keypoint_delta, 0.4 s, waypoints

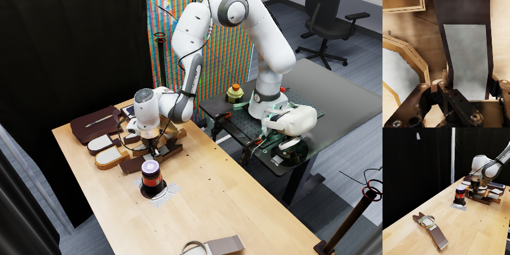R -162 926 797, 1 100 0, 51 0 -86, 55. Camera 940, 0 68 73, 100 0 0

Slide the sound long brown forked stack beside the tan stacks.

R499499500517500471482501531
